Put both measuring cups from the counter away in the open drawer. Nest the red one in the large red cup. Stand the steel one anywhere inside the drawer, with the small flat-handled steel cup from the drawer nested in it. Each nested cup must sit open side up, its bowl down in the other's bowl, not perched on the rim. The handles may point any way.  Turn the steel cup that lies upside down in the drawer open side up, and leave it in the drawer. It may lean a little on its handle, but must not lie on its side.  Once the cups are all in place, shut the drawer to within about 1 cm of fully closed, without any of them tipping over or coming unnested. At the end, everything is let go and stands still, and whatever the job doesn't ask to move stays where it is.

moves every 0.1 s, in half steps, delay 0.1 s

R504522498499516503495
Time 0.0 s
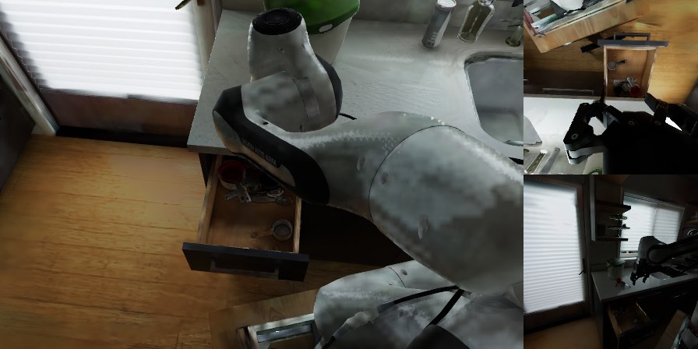C557 R512674373504600507400503509085e555578261

R504542496497532504495
R506562495498548505500
R507570496498554505500
R510574497498558505500
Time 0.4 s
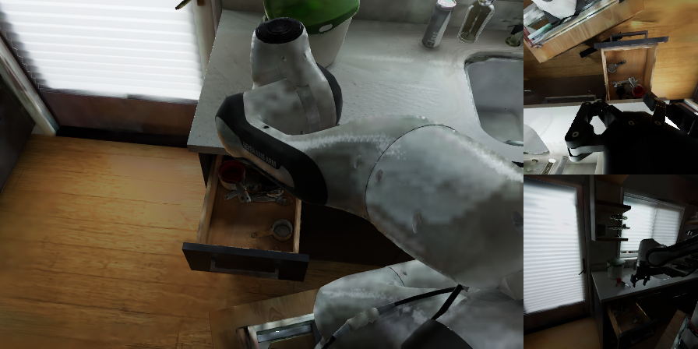C557 R512680371503600505403502526080e554578262

R510572497498560505500
R510572497498560505500
R508572498498560505500
R508572498499560507493
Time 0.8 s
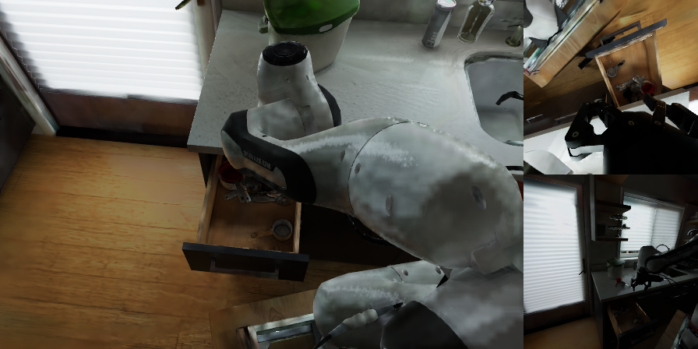C557 R514690370502600503413500549080e551577265

R508572498499560507493
R510572497498560505494
R510572497498560505500
R508572498496560506500
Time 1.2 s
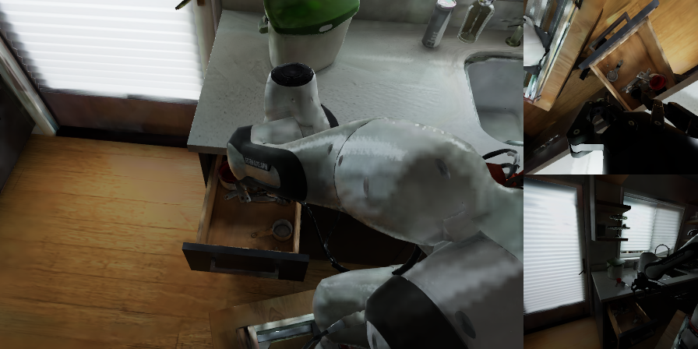C557 R515701369499600502430498572072e548576270

R508572498496560506500
R508572498496560506500
R508574498496560506500
R508576498496560506500
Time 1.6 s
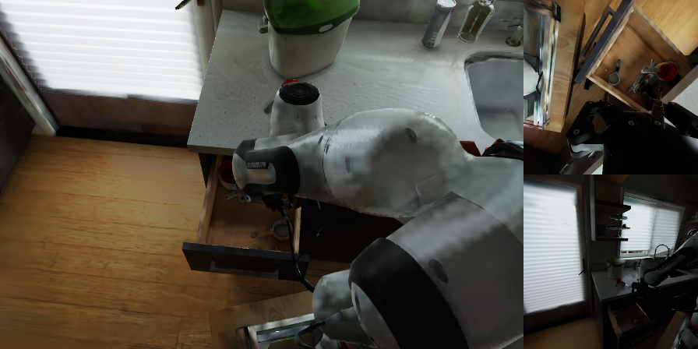C557 R516712368496600501457498590072e545574279

R508578498496560506500
R507584496496558506500
R505582497496552506500
R504572498496544504500
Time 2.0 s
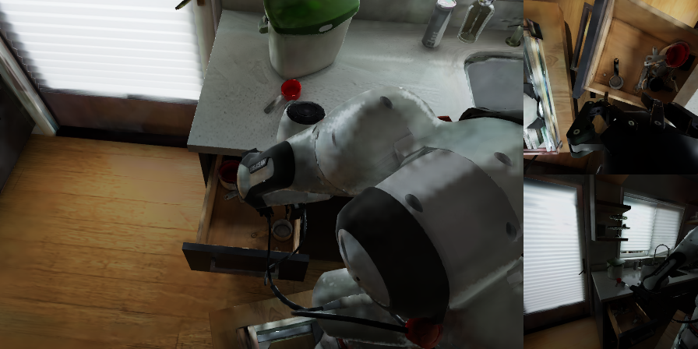C557 R517722367494600501479498598072e544574289

R500562500497536504500
R499552503497530504500
R498544501499526503500
R499536503499522503500
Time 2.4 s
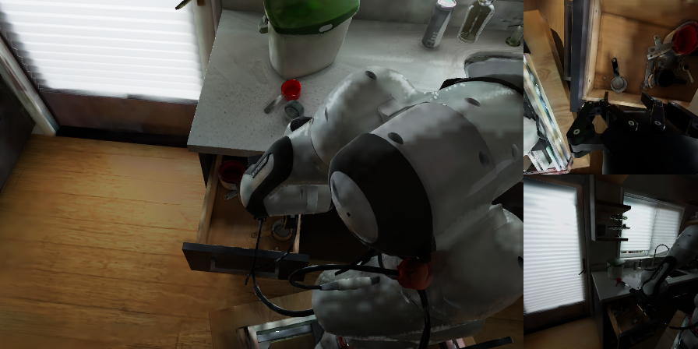C557 R518731366492600501496499600072e544575302

R499530503499518503500
R499526503499514503500
R499522503498514501500
R500522504498514501500
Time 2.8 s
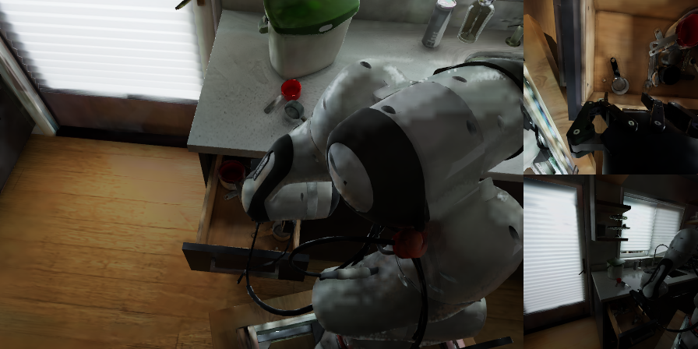C557 R518736366491600501503500600072e544576309

R498520505501514502500
R499514507501510502500
R501510506501508502500
R501504506
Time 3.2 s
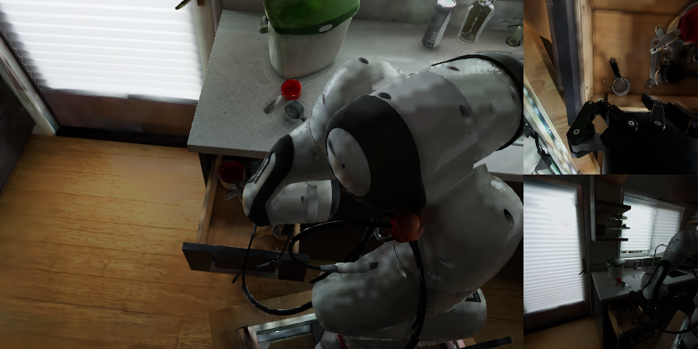C557 R518738366491600501508500600072e544577313

R499502507
R499500507
R499498507
R498500505
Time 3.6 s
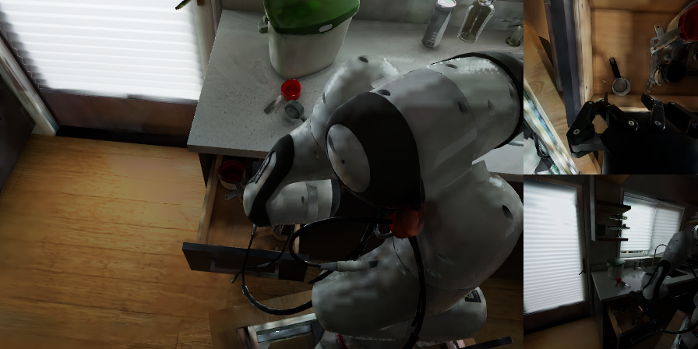C557 R518739366491600501509500600072e545577314

R498500505
R497500504
hold
hold
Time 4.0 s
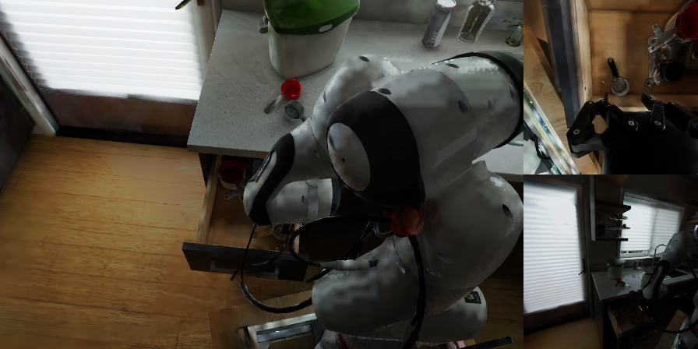C557 R518738367491600502510499599072e545577314

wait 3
R499528498
R499550498499498498500
R500568496
R500558496
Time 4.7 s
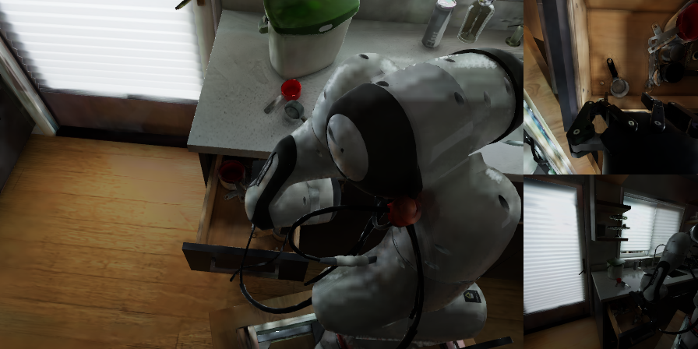C557 R518742367491600502510499600072e545579319

R496554497
R496546502
R497542504
R498538501
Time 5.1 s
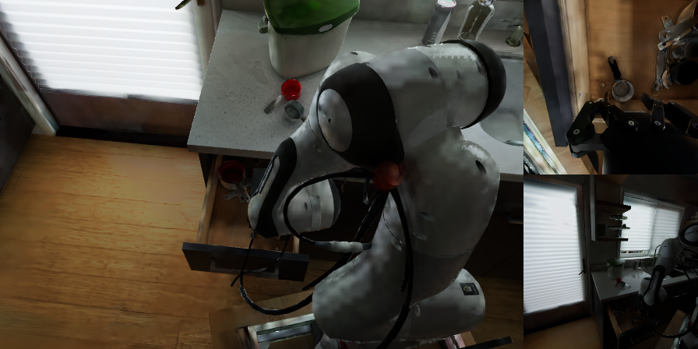C557 R518749366491600501510500599072e544583328

R500532500
R501528502
R504526503
R504524503502496499500
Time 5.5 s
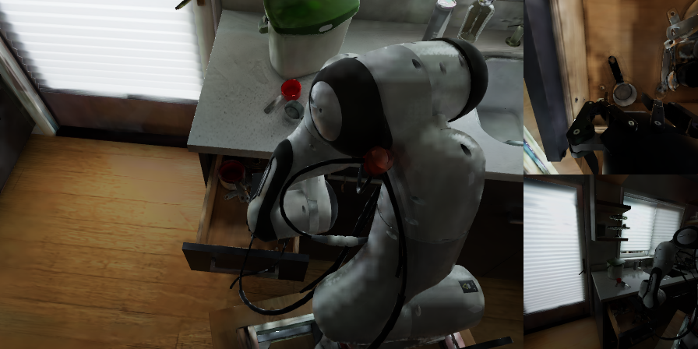C557 R517753366490600501511500599072e543587334

R504522503
R504516500
R505510502
R508506503
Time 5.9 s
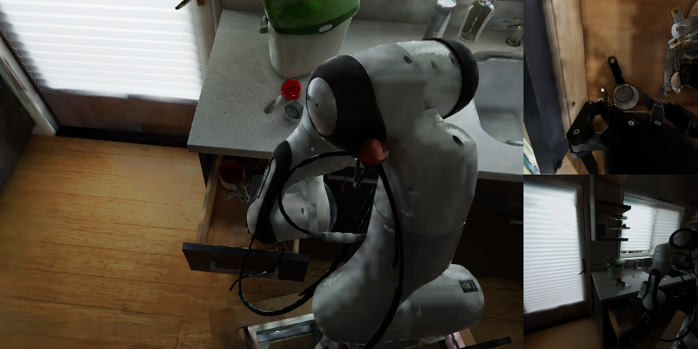C557 R517756366490599501511500599072e543589337

R508502503501494497500
R508502503501494497500
R508502503501494497500
R507502501501496497460
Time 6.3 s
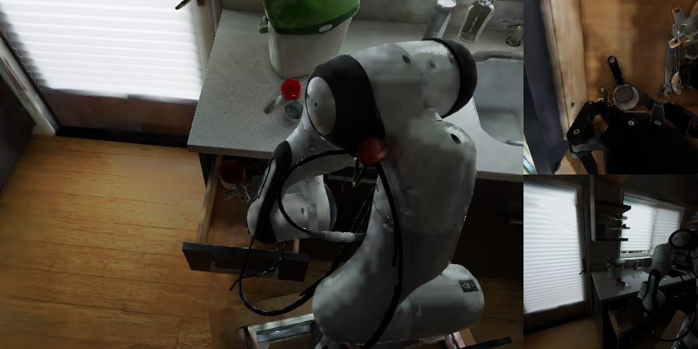C557 R517756366490599501510500599072e542590338

R504502500499496498460
R502500499499496498460
R502500499500498500460
R502500499500498500460
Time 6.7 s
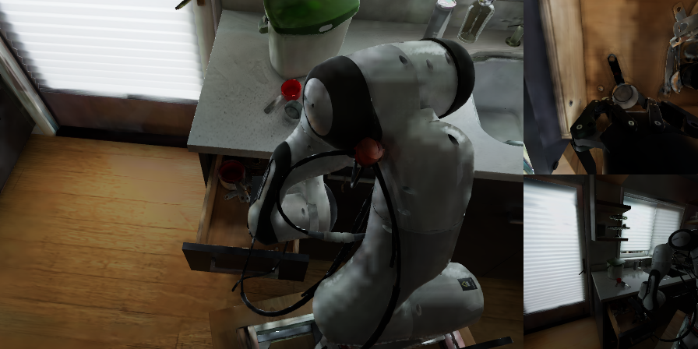C557 R517756366491600501509499600056e542590338

R502500499500500500460
R502500499500500500460
hold
R494456505
R486412512499498503490
R484382521500488500490
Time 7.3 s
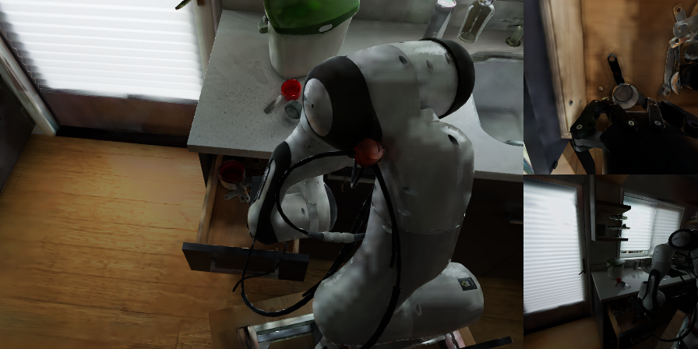C557 R517755367490600501508500600056e542588335

R489362528502482499490
R509370531504468494490
R516386528504460491490
R522402527504454491490
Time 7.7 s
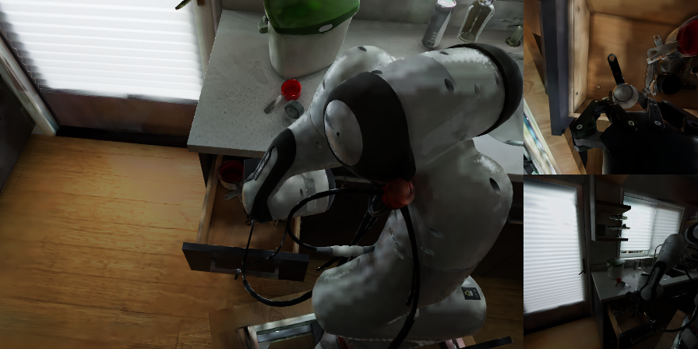C557 R514740371490599500496500600056e545580320

R520414526504450491490
R519418529504448491490
R517420530504448489490
R520420530504448489490
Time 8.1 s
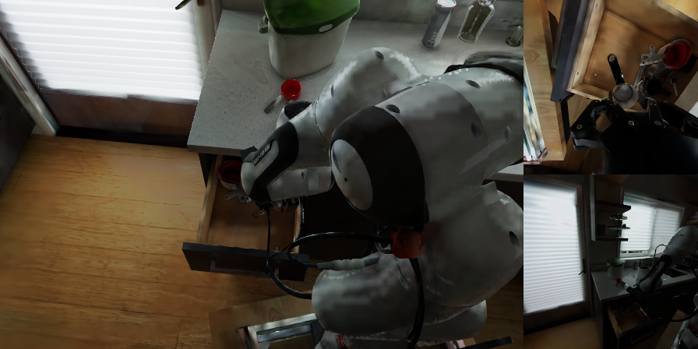C557 R516728376494600500471498596056e545575306

R521420532504448489490
R523422533504448489490
R523422533504446489490
R521424534504446489490
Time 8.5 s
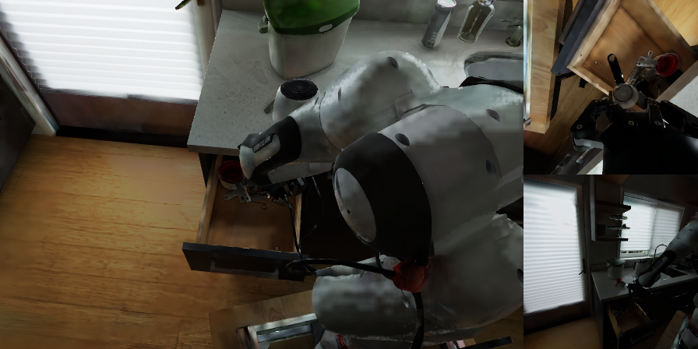C557 R518718381498600502445497584056e545574298

R519424533504446489490
R517428534504446489490
R515434535503446492490
R515440535503446492490
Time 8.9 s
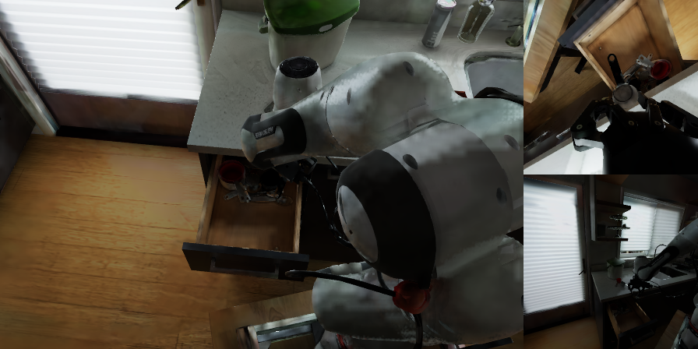C557 R521708388502600504424499565056e546574293

R514446538504446494490
R512454541505446493490
R510460542506446495490
R509468545504446496490
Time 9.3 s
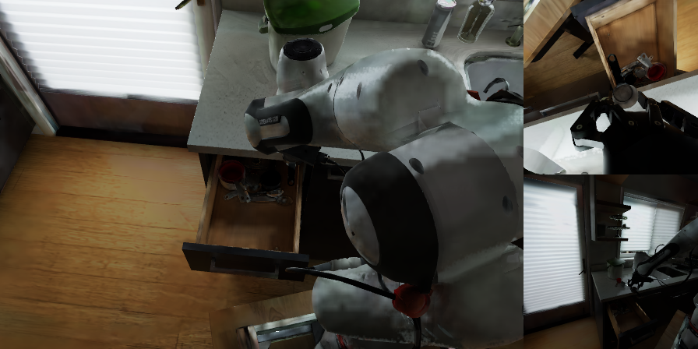C557 R524702394503600508409500542056e547573292

R508474547505446497490
R507480555506446499490
R505488560507446501490
R504494565509444500490
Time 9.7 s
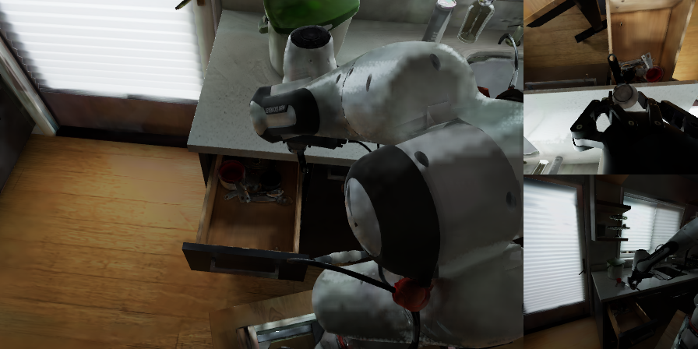C557 R526698401502599512401500515056e548573294

R502498566510444502490
R500498567510444502490
R500498567508446503490
R498496568509446504490
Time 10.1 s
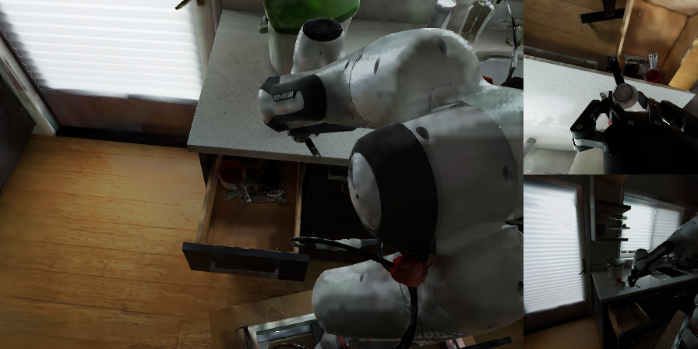C557 R529697410499599516401501487056e549574299

R496496569509446504490
R495496572509446504490
R495496572509446504490
R494496572509446504490
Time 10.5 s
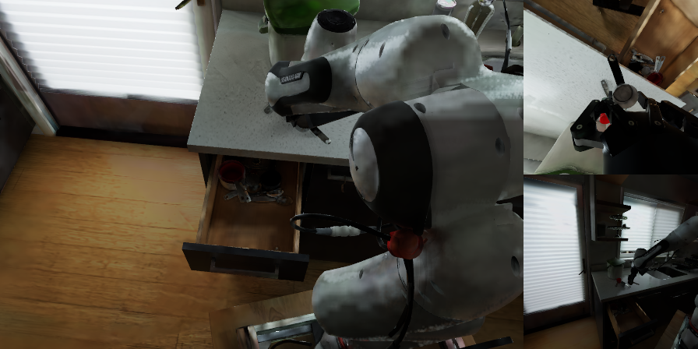C557 R531696419493598519410502456056e550575305

R494496572510446506490
R495496570510450506490
R494496563509456504490
R494496555506462504490
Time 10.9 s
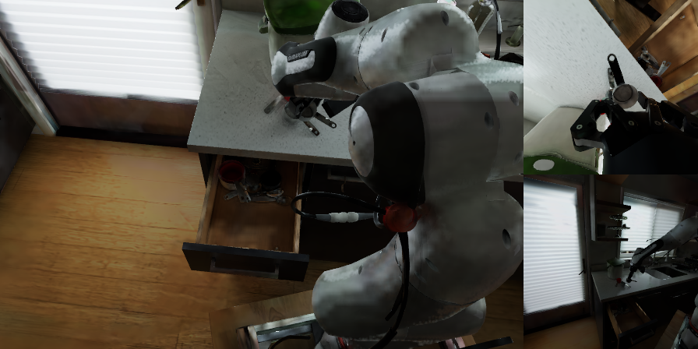C557 R532696427488597520423503436056e551576311

R491496540504474504490
R491496531503480505490
R491494527503482505490
R493494526502482504490
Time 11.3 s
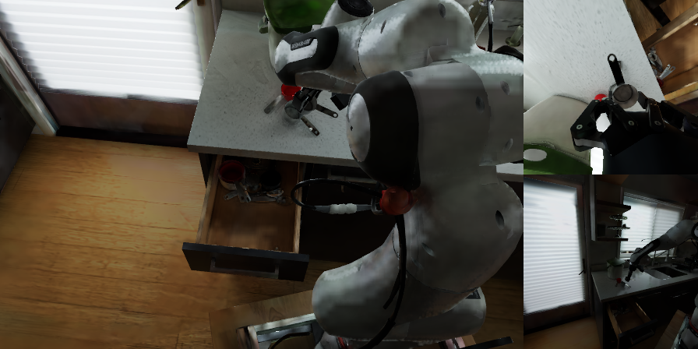C557 R533696432485597521433506426056e551577315

R495492525500482504490
R496494527500482504490
R496494527501484506490
R495494521501490506490
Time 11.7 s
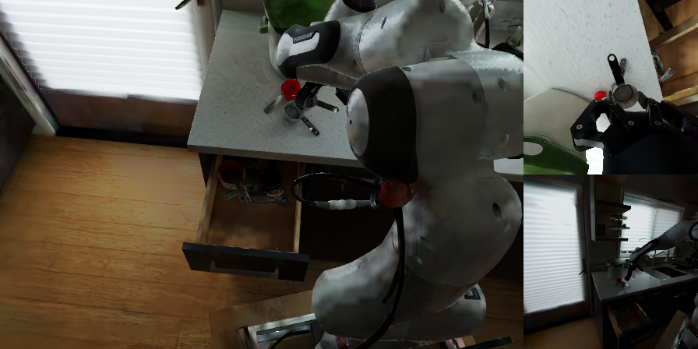C557 R533696435483596521440507420056e552578317

R492496515500494504490
R491496509
R489494505
R489494505
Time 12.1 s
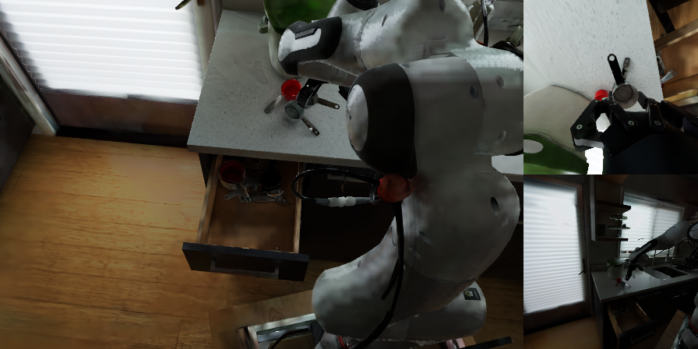C557 R534696437482596521443507418056e552578319

R489494505
R489494505
R493496504
R494500501
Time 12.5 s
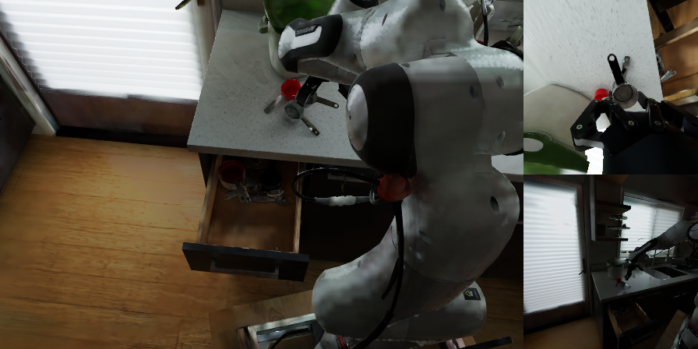C557 R533695437481596520443506418056e552578319

hold
hold
hold
hold
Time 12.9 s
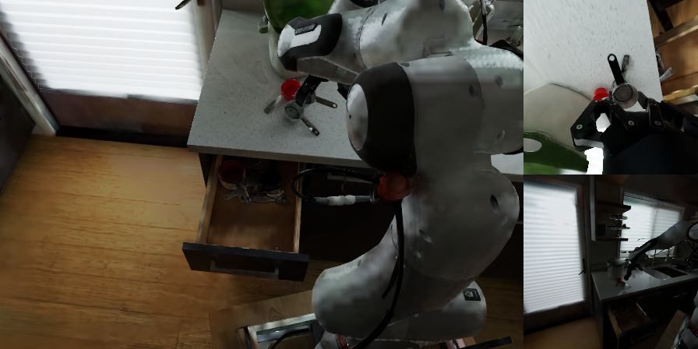C557 R532695437480596520443506418056e552579319

hold
R492526506
R483552515
R477568521499500498490
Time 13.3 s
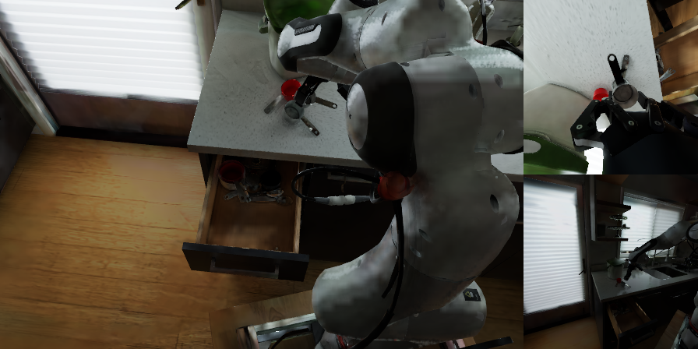C557 R531697437480596519444505418056e552579321

R476574528
R479564529
R482552527
R485538523503500496490
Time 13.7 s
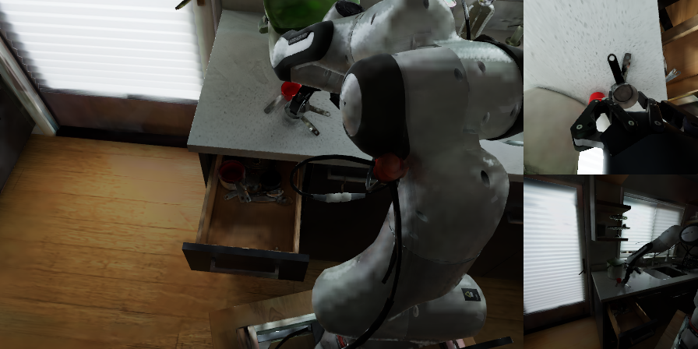C557 R529706439480596518444503417056e552582327

R487528520
R488520517
R490518516504500496490
R493512513504500496490
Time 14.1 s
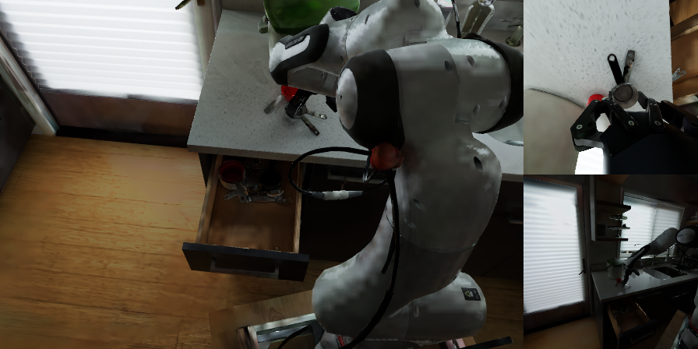C557 R527711441479596517444503417056e551584331

R496508509504500496490
R497504508504500496490
R499502507504500496490
R499502507504500496524
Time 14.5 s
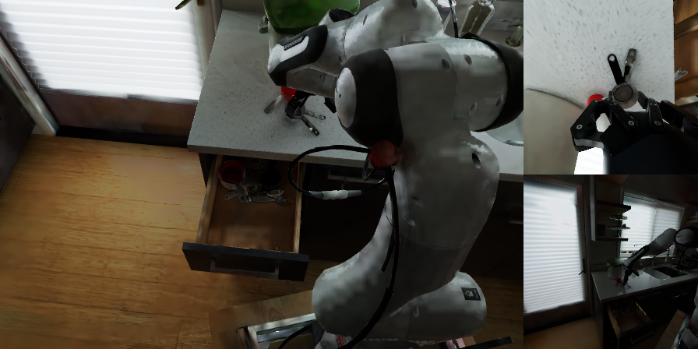C557 R527712441479596517444503417056e551585332

R499502507504500496524
R498504505502500495524
R501504502503502496517
R499510503501504497508
